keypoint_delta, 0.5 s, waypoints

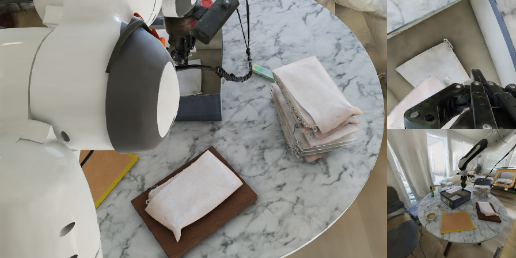R -87 712 663, -6 100 -5, -49 -7 -87, 1. Camera 869, -7 83 55, 100 9 0

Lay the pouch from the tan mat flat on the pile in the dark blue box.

R513568517504501491509501498
